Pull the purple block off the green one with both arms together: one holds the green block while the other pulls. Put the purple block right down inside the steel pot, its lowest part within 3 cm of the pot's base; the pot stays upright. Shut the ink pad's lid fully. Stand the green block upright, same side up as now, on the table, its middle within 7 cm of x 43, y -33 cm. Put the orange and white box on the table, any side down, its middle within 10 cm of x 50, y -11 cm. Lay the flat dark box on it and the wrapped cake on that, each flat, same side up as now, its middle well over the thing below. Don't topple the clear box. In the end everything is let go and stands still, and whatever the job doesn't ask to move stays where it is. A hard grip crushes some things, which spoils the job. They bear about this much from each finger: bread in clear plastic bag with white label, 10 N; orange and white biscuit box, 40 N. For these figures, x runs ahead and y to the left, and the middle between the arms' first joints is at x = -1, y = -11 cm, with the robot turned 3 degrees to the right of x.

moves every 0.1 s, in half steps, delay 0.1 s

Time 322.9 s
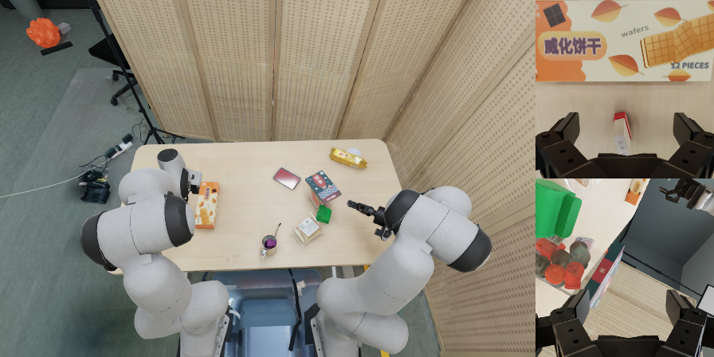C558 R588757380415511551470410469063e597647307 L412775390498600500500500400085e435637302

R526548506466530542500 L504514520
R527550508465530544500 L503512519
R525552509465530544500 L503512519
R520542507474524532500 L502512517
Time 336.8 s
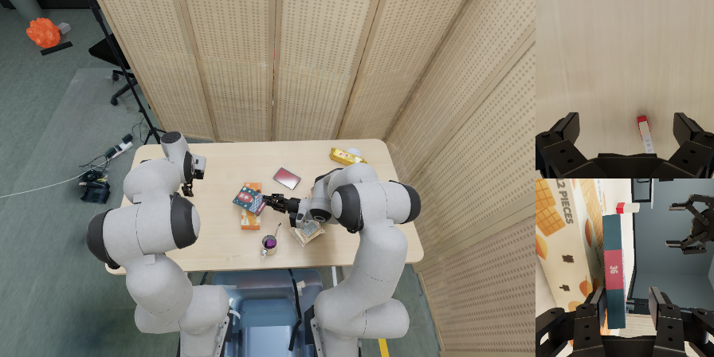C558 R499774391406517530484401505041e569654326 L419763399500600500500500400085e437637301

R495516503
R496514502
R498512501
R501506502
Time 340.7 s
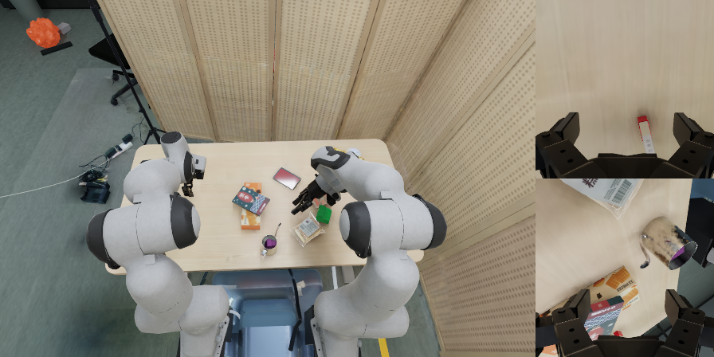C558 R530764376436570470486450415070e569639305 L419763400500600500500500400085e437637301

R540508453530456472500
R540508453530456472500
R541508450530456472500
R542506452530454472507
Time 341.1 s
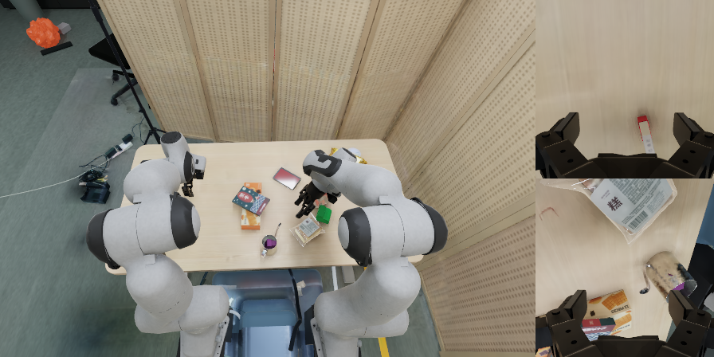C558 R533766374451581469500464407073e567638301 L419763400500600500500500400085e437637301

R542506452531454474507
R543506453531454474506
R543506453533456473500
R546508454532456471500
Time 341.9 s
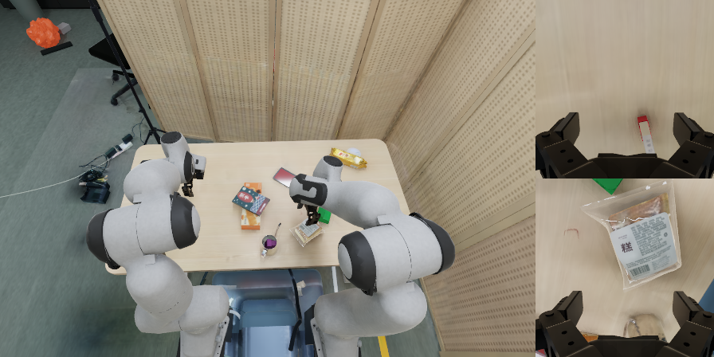C558 R541770368482597483535490407082e564634288 L419763400500600500500500400085e437637301

R545520457531454474500
R538528461524464478500
R533532464515476482500
R524532469509484488500
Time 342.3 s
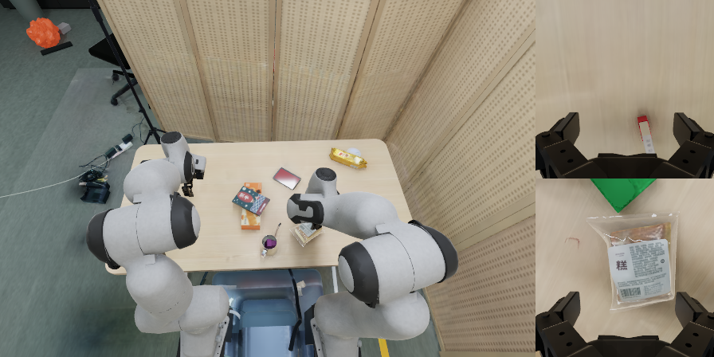C558 R544773366494600495552499414085e563633284 L419763400500600500500500400085e437637301

R521528477506488490500
R519526480505490493500
R516528484503492494500
R515530485503492494500
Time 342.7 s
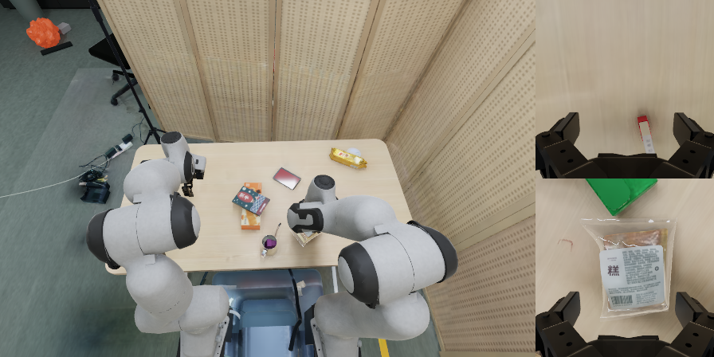C558 R546776364497600499555501417085e563633284 L419763400500600500500500400085e437637301

R515534485501492493500
R513536486501492493500
R513530486499494494500
R511524487499496494500
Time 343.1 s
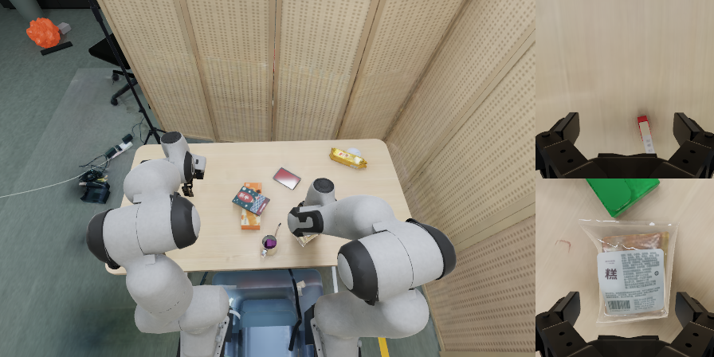C558 R546779364498600500558502418085e563633285 L419763400500600500500500400085e437637301

R511518487
R512514489
R512514489
R512514489
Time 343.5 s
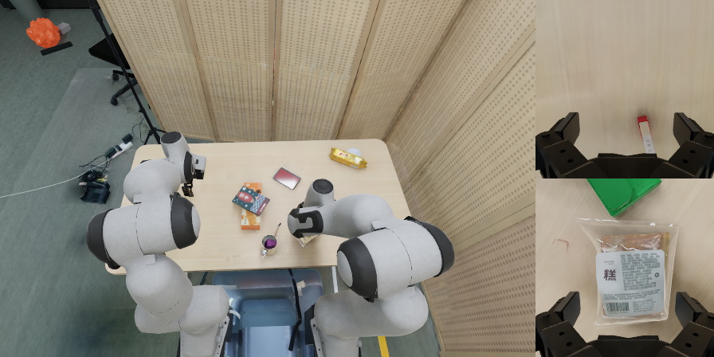C558 R546780363498600500559501419085e563633286 L419763400500600500500500400085e437637301

R510514490
R509510491
R504506495
hold
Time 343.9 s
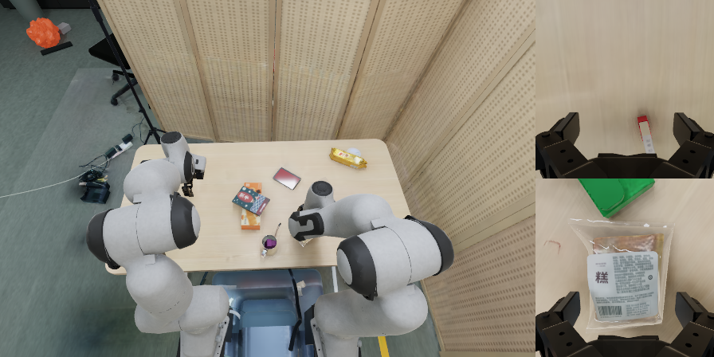C558 R547781362500600500559500419085e563633287 L419763400500600500500500400085e437637301

hold
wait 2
R499506503
R499514503
R499526503
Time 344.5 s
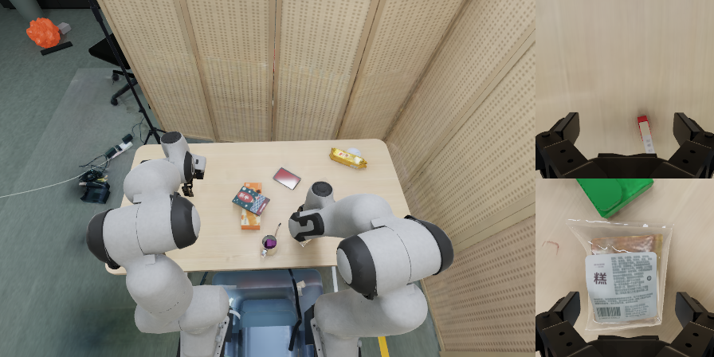C558 R547782362500600500559500419085e563634288 L419763400500600500500500400085e437637301

R500536500
R500542500
R502544499
R503544501
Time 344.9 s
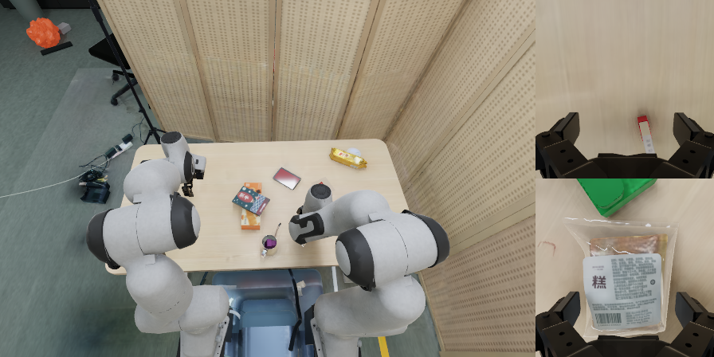C558 R547786362501600500559500419085e563635292 L419763400500600500500500400085e437637301

R504542503
R505530504
R506518506
R507508508
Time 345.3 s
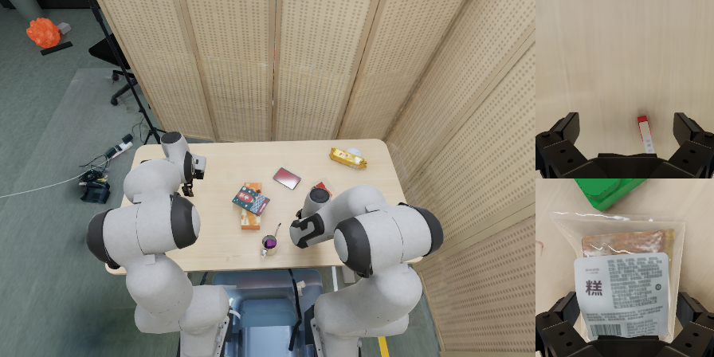C558 R547791361500600500559500419085e564636298 L419763400500600500500500400085e437637301

R507504508
R505504509
R501502506
R497502504498500501495
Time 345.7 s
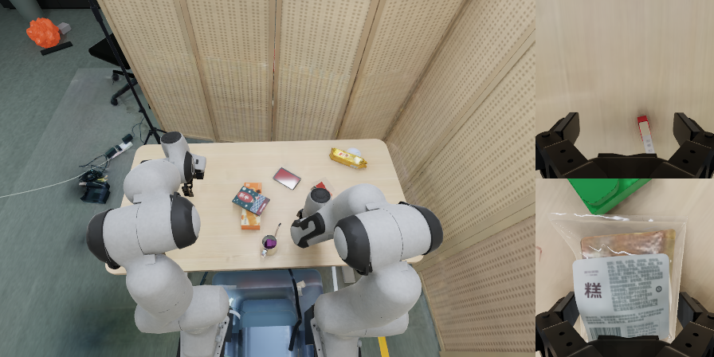C558 R548792362500600500559500419085e564637299 L419763400500600500500500400085e437637302

R496500500498498501495
R496500497498498501495
R496500497
R496500497
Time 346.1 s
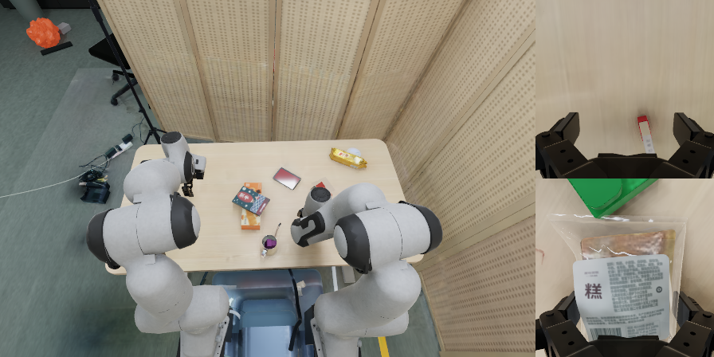C558 R548792362500600500558500419080e564637300 L419763400500600500500500400085e437637302

R498500496
R498500496
hold
hold
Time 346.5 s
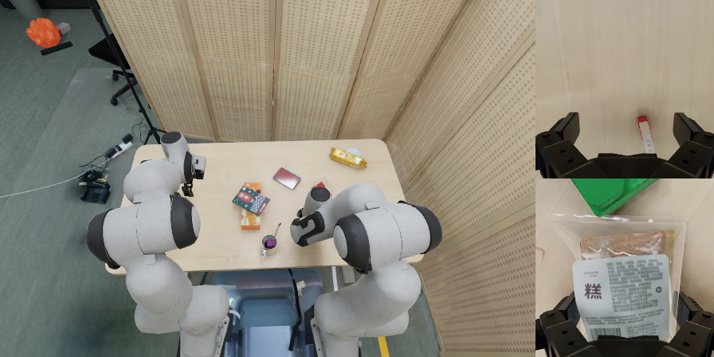C558 R548792362500600500559500419079e564637300 L419763400500600500500500400085e437637302

hold
hold
hold
R499496498
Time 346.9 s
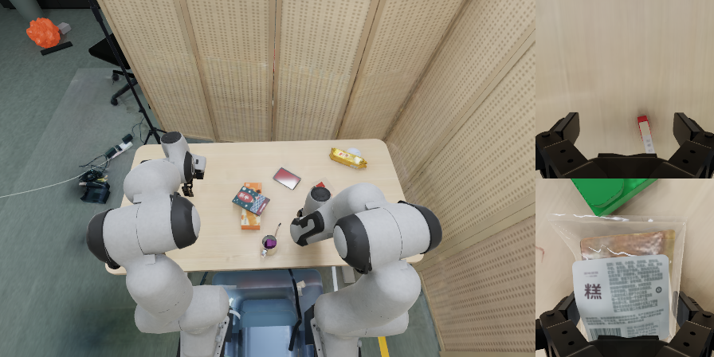C558 R548792362500600500559500419079e564637300 L419763400500600500500500400085e437637302

R499490498
R499478498
R499464498
R499436498
R502406499
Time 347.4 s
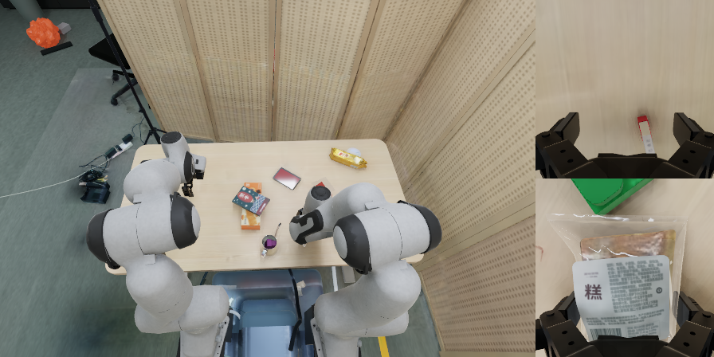C558 R547792362499600498559499419079e564637298 L419763400500600500500500400085e437637302

R504380503505500497500
R506364503510500497500
R499360507510500497500
R489362509510500497500
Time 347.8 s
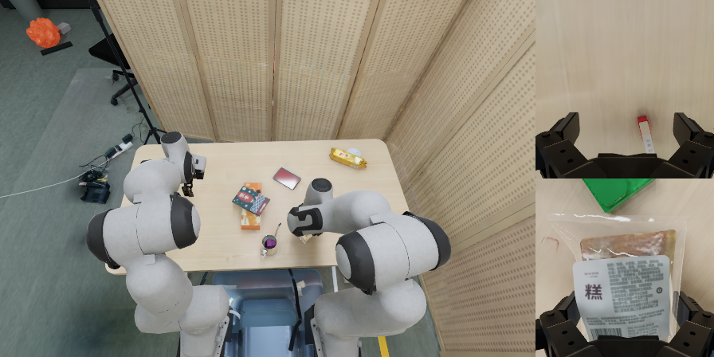C558 R546780362499600496559497419079e563634288 L419763400500600500500500400085e437637302

R465390519510500497500
R445418528508500498500
R441446530507502496500
R434470534505504497500
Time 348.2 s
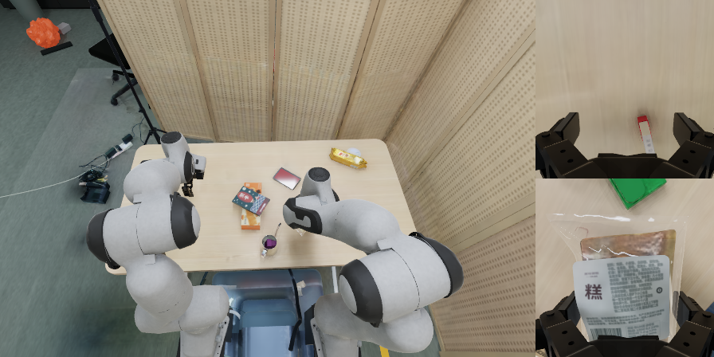C558 R539765366499600498561499421079e562632276 L419763400500600500500500400085e437637302

R431484540504506498500
R433494544503506496500
R430502550501506497500
R426504557503506496500
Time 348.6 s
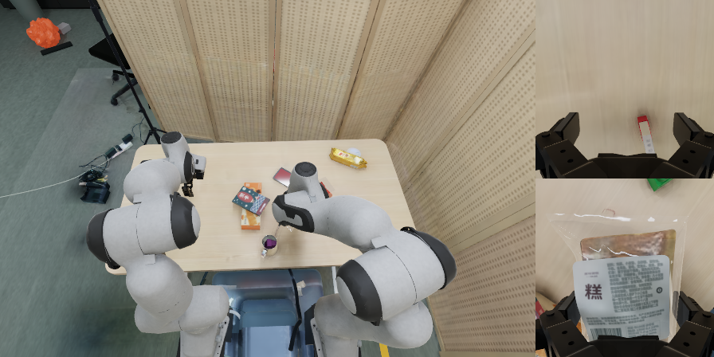C558 R528763369498600499561500420079e561632279 L419763400500600500500500400085e437637302

R433504557502504495500
R432504558503504494500
R430502559503504494500
R434500559503504494500
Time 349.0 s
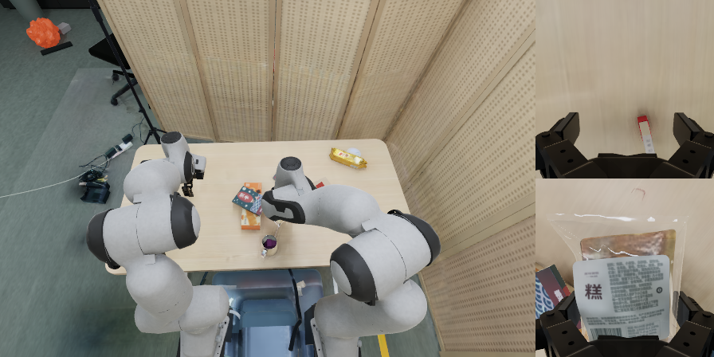C558 R516765375497600498560500420079e559634288 L419763400500600500500500400085e437637302

R431498561503504494500
R429496562505504493500
R434496562506504494500
R429496562506504494500
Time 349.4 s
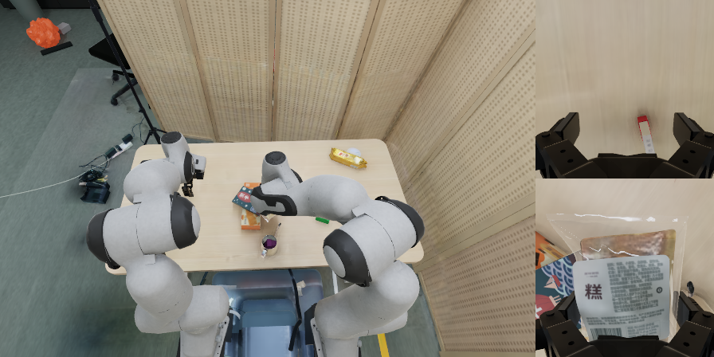C558 R504766380498600497560499420079e556637298 L419763400500600500500500400085e437637302

R432496563506504494500
R436496563506504494500
R457494554506504494500
R465492549506504494500
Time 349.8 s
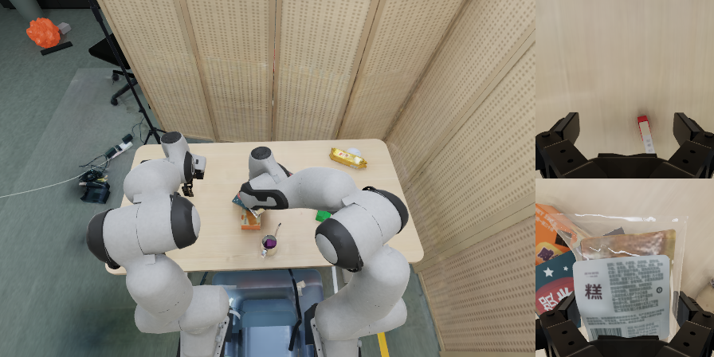C558 R492767386497600497561499420079e553641306 L419763400500600500500500400085e437637302

R473490547508506493500
R477486545508506493500
R479486541508504493500
R485486538508504493500
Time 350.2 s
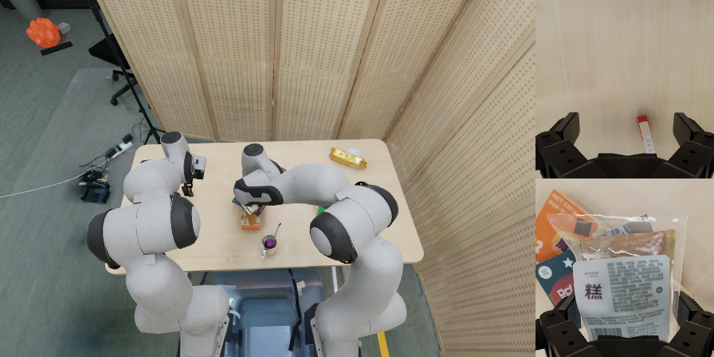C558 R486768389497600496560498420079e551644311 L419763400500600500500500400085e437637302

R491486537508504493500
R493486538510504492500
R495484537511504494500
R495484537511506494500
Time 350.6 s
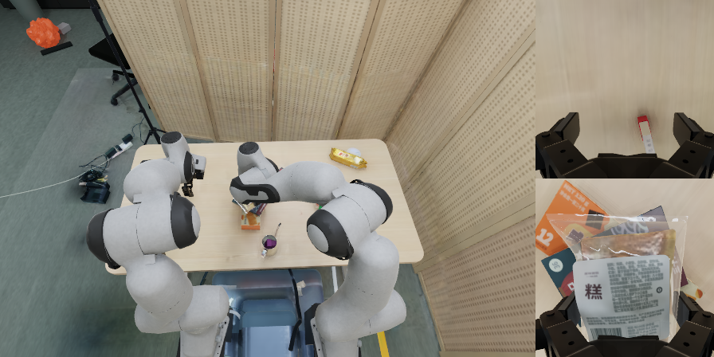C558 R483768390497600495561498421079e549646313 L419763400500600500500500400085e437637302

R499484535511506494500
R504484532510506492500
R509482529510504492500
R513482527510504492500
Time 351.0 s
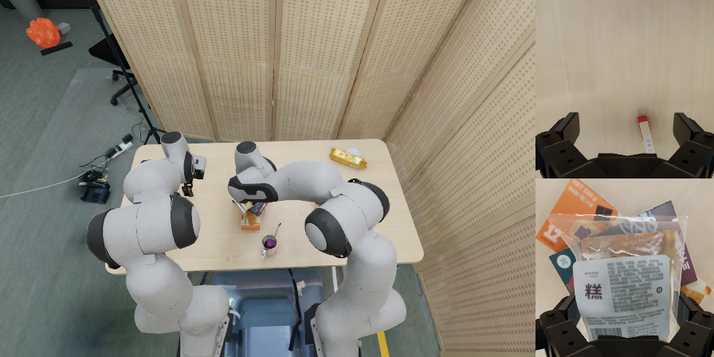C558 R480768391497600496560498420079e549647314 L419763400500600500500500400085e437637302

R515482528511504494500
R515482528511504494500
R513484523509504495500
R510486515505504497500
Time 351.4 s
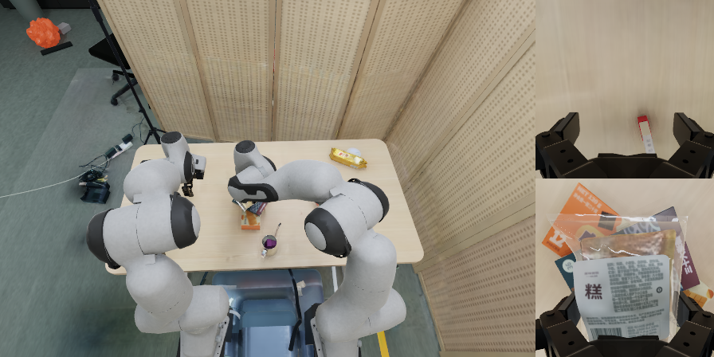C558 R481768393499600498560499420079e548647314 L419763400500600500500500400085e437637302

R508490507
R507494501
R505496497
R504496495
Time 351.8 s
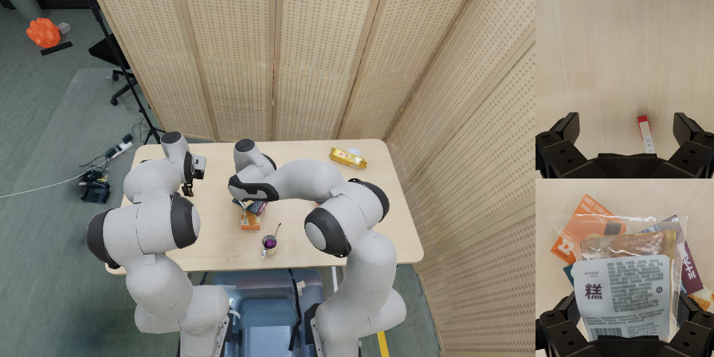C558 R482766395500600500558500419079e549647314 L419763400500600500500500400085e437637302

R504496495
R504496495
R503496496
R503496496
R503496496
R502498495
R502500495
R502502495
R502502495
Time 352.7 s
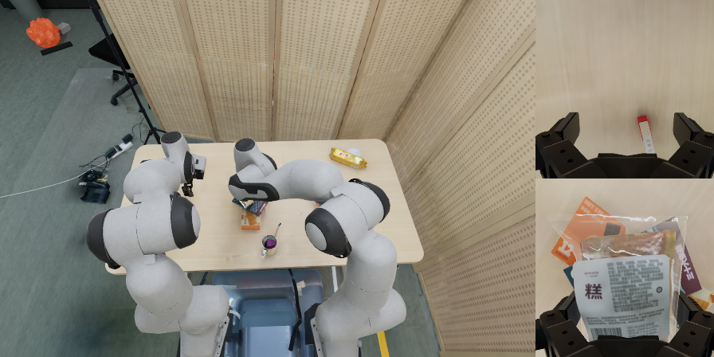C558 R482766395500600500558500419079e549647314 L419763400500600500500500400085e437637302

R500502496
hold
hold
hold
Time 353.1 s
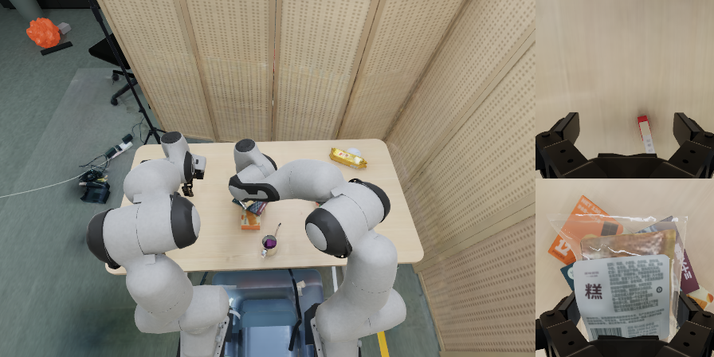C558 R482766395500600499558499419079e549647314 L419763400500600500500500400085e437637302

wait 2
R498506501
R498510501
R500518500
R498522501
R497524504
R497526504
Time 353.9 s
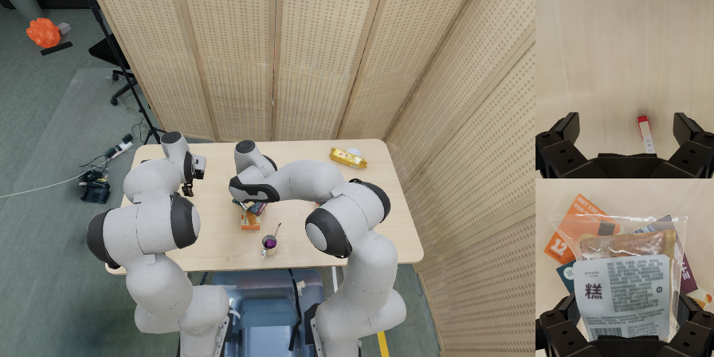C558 R483767394500600499559499419079e549647314 L419763400500600500500500400085e437637302

R497528506499500503500
R496530509
R495528512
R493524513
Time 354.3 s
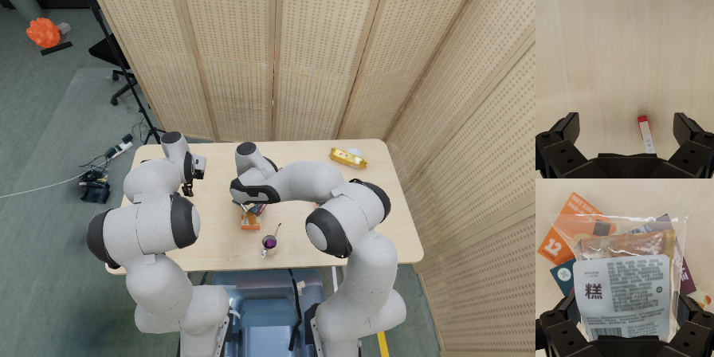C558 R483769393500600499559499419079e549647314 L419763400500600500500500400085e437637302

R491522512501500502506
R489522513501500502506
R491520512501500502505
R491520512
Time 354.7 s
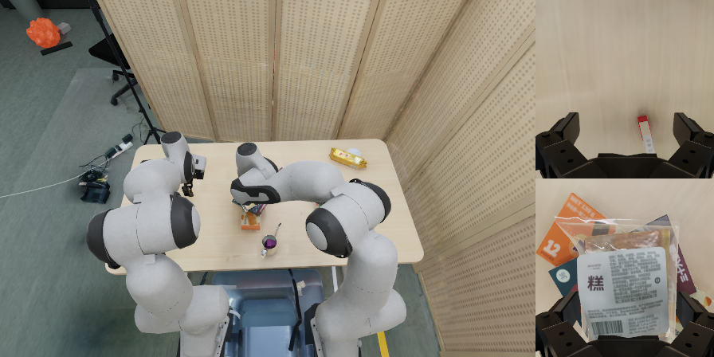C558 R483769393500600499558500419085e549647314 L419763400500600500500500400085e437637302

R492520511
R494516510
R494510510
R494502510
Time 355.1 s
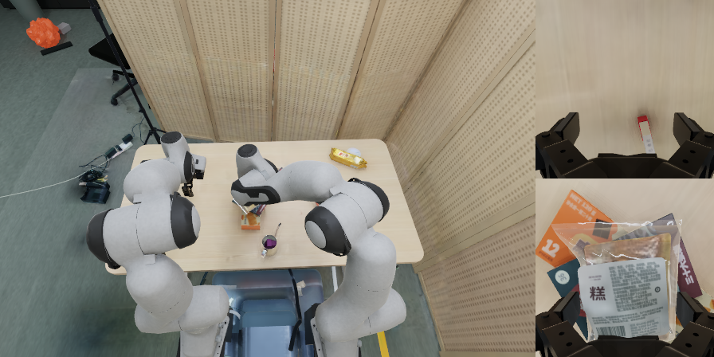C558 R483772393499600499559500419085e549648316 L419763400500600500500500400085e437637302

R495496507
R496496505
hold
hold
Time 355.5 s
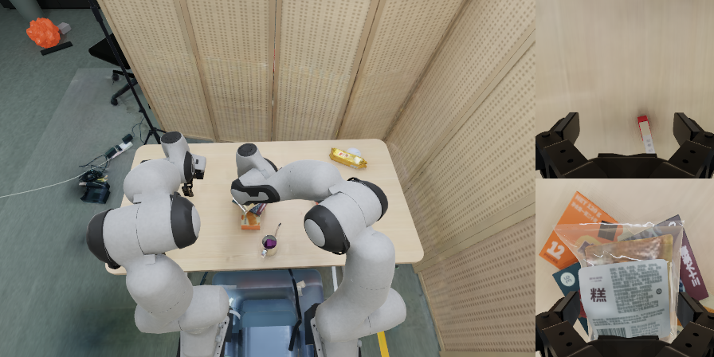C558 R482772395499600500558501419085e549649316 L419763400500600500500500400085e437637302

R500500496
R500500496
R503498496
hold
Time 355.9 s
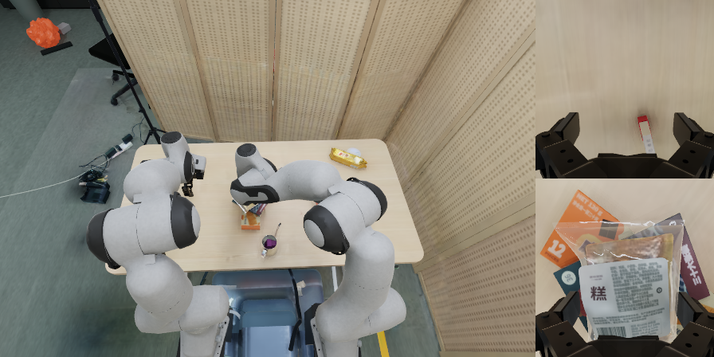C558 R482772395499600500558501419085e548649316 L419763400500600500500500400085e437637302

hold
hold
R502494499
R502490499
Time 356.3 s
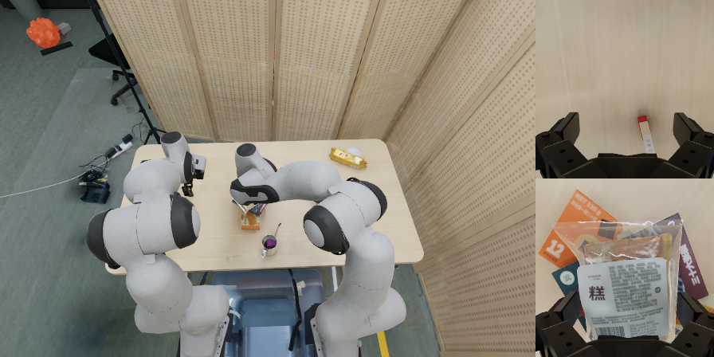C558 R482772394499600499558500419085e548649316 L419763400500600500500500400085e437637302

R502460499
R502432499
R501390497
R500354491
